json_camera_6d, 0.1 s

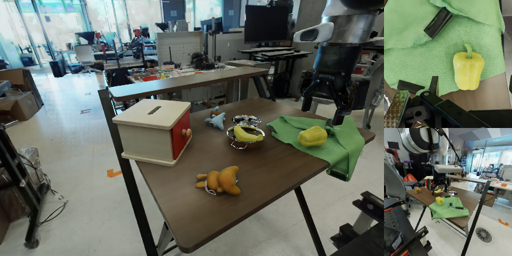R 316 -26 463, 4 89 44, 23 42 -88, 89. Camera 279, -4 -89 -45
{"arm": {"position": [0.316, -0.026, 0.463], "rotation": [0.972, -0.140, 0.190, 0.232, 0.424, -0.875], "gripper": 0.089}}

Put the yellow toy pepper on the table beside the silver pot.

{"arm": {"position": [0.318, -0.002, 0.473], "rotation": [0.971, -0.141, 0.191, 0.233, 0.424, -0.875], "gripper": 0.089}}
